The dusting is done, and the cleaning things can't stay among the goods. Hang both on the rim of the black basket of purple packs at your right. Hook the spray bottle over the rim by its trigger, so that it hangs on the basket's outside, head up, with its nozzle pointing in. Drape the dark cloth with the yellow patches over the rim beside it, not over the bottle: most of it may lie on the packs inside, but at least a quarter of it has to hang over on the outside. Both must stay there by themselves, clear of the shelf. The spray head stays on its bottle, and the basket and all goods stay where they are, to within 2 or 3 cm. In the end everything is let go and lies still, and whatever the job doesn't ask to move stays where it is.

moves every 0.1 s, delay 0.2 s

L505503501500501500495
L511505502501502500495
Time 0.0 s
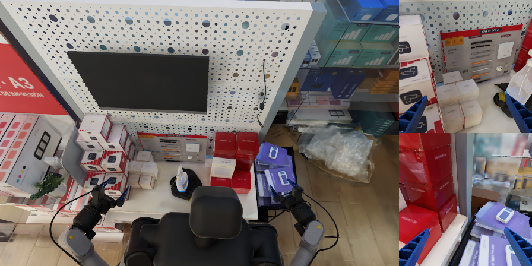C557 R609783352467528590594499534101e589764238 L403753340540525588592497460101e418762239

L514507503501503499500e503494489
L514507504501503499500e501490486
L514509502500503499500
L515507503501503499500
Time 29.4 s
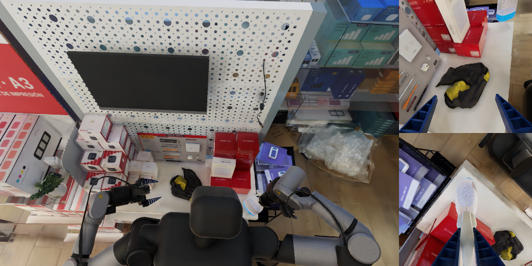C557 R580760321497600506418501443016e622684266 L449771338581549533525522406076e390738250

R534505494496515496490
R529505494496512496490
R526508494496513496490
R530512494496517496490
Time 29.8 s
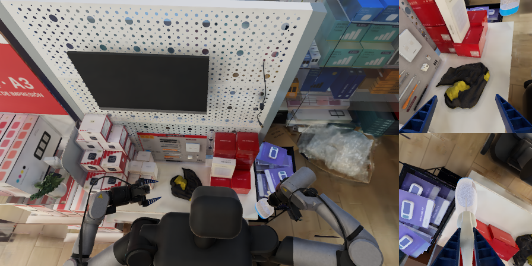C557 R591761319502600502410503458016e621682261 L449771338581549533525522406076e390738250

R531520494494517496490e498494504
R527526495493516497490e499497512
R517520495494510498490
R508524497495506500490
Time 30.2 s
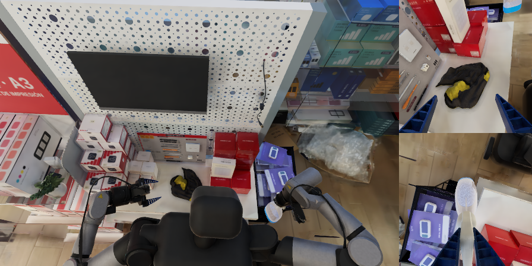C557 R602767318507600495402506479016e621681262 L449771338581549533525522406076e390738250

R504533500495506501490
R503539498493506501490
R502526497495504501490
R499525499496503501490
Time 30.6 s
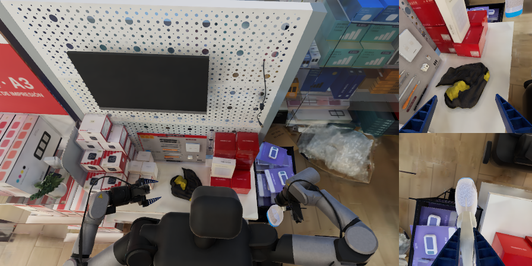C557 R605779319506599489401504488016e622684269 L449771338581549533525522406076e390738250

R498532501496505500490
R496539500494505501490
R498526498495503501490
R498525498496503501490
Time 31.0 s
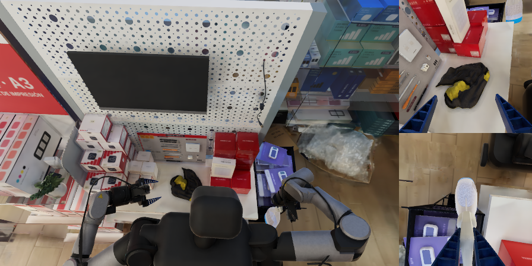C557 R604790320504599484400503493016e624691276 L449771338581549533525522406076e390738250

R498532500496505500490
R497536499494505501490
R498526498495503501490
R499521498497502500490
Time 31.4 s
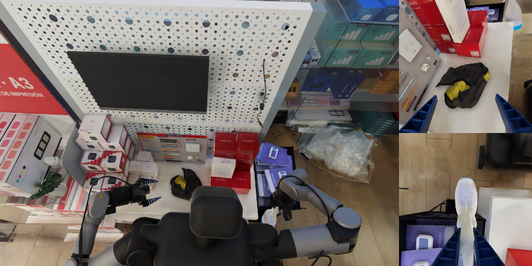C557 R603802321501598479400501499016e625699283 L449771338581549533525522406076e390738250

R499520499497503500490
R498520498497503500490
R499516498497502500490
R500513497
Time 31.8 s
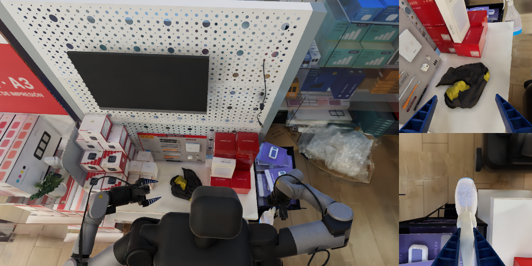C557 R602809322500597476400501503016e625705287 L449771338581549533525522406076e390738250

R500511497498501500490e500512502
R500509497
R500508496498501500490
R500507497
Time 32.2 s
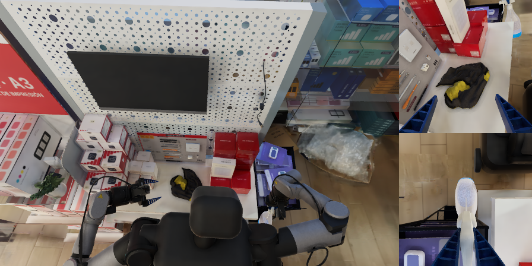C557 R602813322499597475400500504016e624709289 L449771338581549533525522406076e390738250

R500507497498501500490
R500507497
R501506496
R501504496
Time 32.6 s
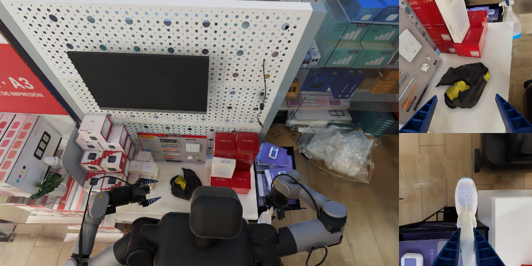C557 R602815322499597474400500505016e624711290 L449771338581549533525522406076e390738250

R501502496
R500502497
R500502497
R501501497
R501500498
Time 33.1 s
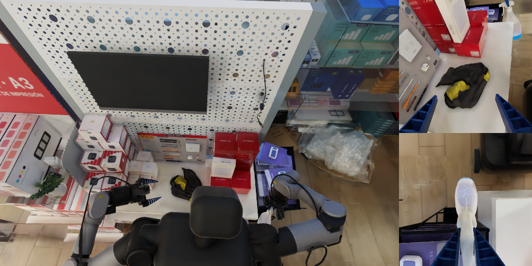C557 R601816322499596473400500505016e624711290 L449771338581549533525522406076e390738250

hold
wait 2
R497511509499501501490
R495520516
R492519516499500502490
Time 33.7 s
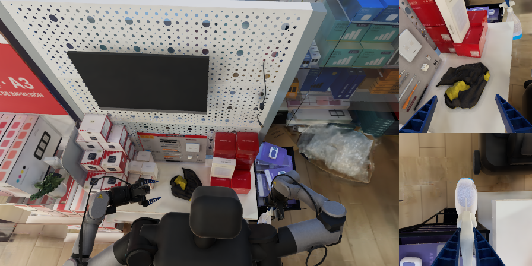C557 R602817322499596472400500506016e623713291 L449771338581549533525522406076e390738250

R496516509
R498516504
R499516501
R499513500
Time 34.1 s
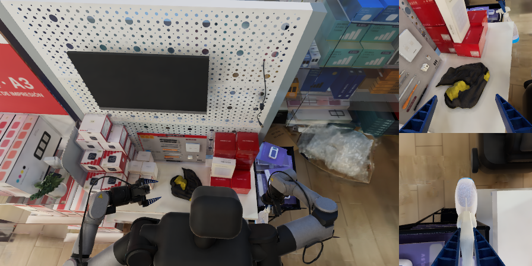C557 R600825327497596472400499506016e621719295 L449771338581549533525522406076e390738250

R499510500
R499508500
R499507500
R499506500
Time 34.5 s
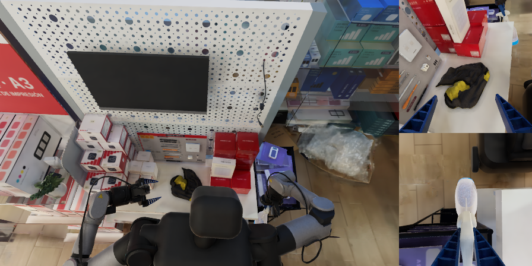C557 R600829327497596472400499506016e620722296 L449771338581549533525522406076e390738250

R499506501
R499506501
R498506500
R498504500500500500535
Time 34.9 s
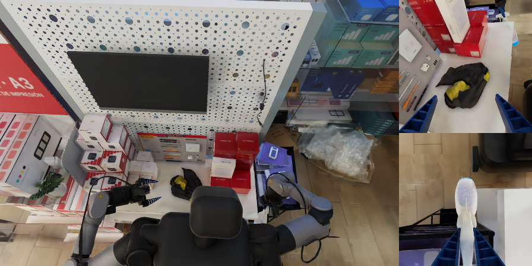C557 R600831327497596472400499506016e620724297 L449771338581549533525522406076e390738250

R499502500500500500535
R500501501500500500527
R499500501500500500508
R499500500
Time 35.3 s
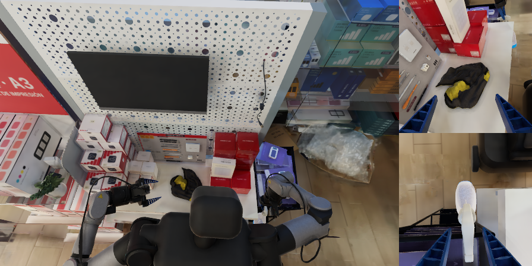C557 R600832326497596471400499506049e620724297 L449771338581549533525522406076e390738250

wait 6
R500478507
R500456514
R492447520503500500500
R482450518503500501500
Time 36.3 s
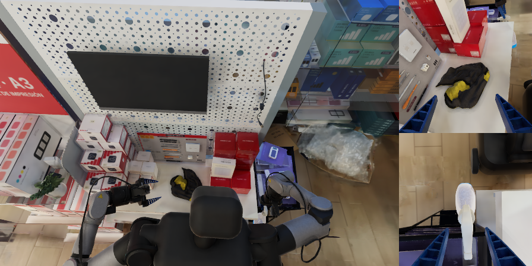C557 R600824328497595470400499506049e620721297 L449771338581549533525522406076e390738250

R471467510504498502500
R467482507506498501500
R464489501505497501500
R479492502503498501500
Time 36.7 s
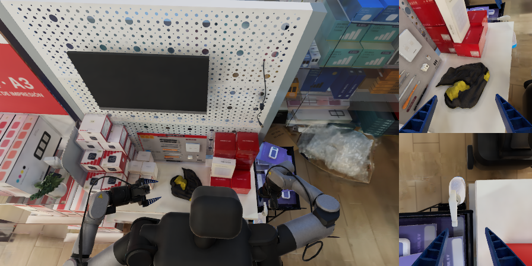C557 R590811333496597475400498505049e621714297 L449771338581549533525522406076e390738250

R477495501503498501500
R470495501504499501500e496495508
R461494500504497502500e494496512
R478496500503498501500
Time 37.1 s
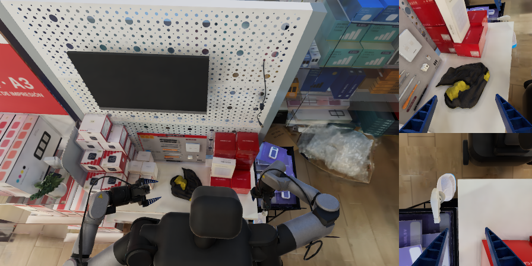C557 R577808333496598481400496503049e620714299 L449771338581549533525522406076e390738250

R477497500503498501500
R471496500504499501500
R462494499504497502500
R476496500503498501500
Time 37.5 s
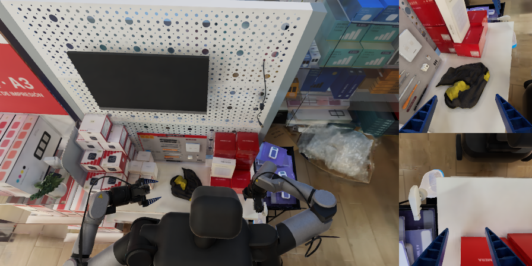C557 R568807333495599485400495502049e618714303 L449771338581549533525522406076e390738250

R476496501503498501500
R470495501504498501500e488500516
R462494499504497502500e485500520
R477496500503498501500
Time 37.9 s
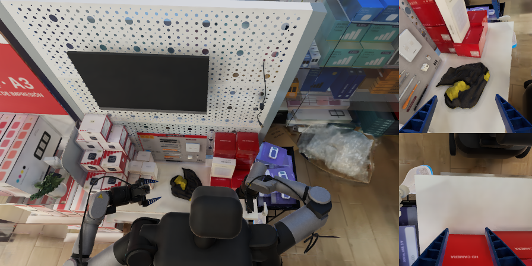C557 R556805334494599490400494499049e615716307 L449771338581549533525522406076e390738250

R477496500503498501500
R470496500504499500500
R462495499504497501500
R476496499502497501500e485496515
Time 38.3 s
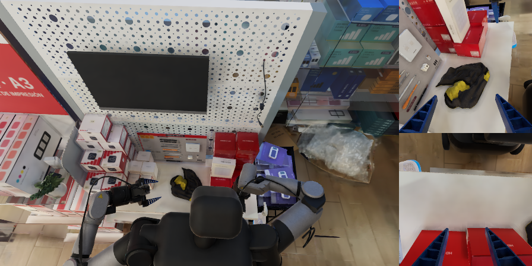C557 R543804334493600495400493497049e609716315 L449771338581549533525522406076e390738250

R477496500503498501500e484493515
R471496501504499501500
R462495499504497502500
R477496499503498500500
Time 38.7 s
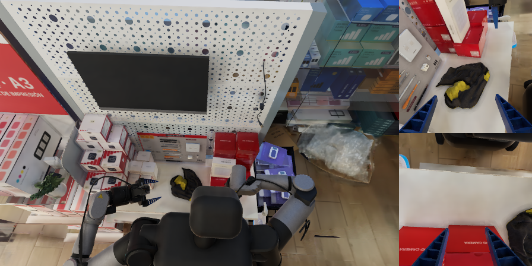C557 R532802334491600499401491495049e601717322 L449771338581549533525522406076e390738250

R477497501503498500500e479493514
R470497504504499501500e473492517
R463496505505498501500
R477498503503498501500
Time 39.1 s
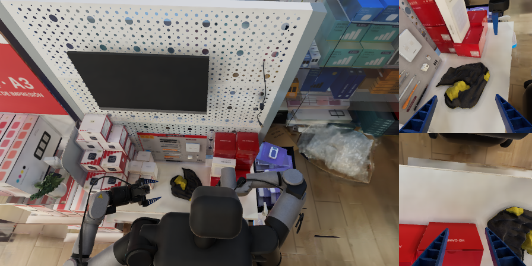C557 R522801335491600503401491493049e594717327 L449771338581549533525522406076e390738250

R478499505503498501500
R472500510505499501500e472493511
R464500510505498501500e464492513
R479499508504498500500
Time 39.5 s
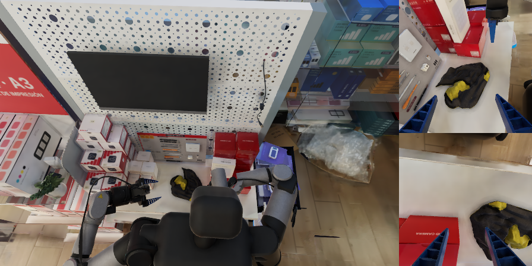C557 R509801338489599509401490490049e583716333 L449771338581549533525522406076e390738250

R479501510503499500500
R473503514503499500500
R466503517504499501500
R479501511503499501500e479493503
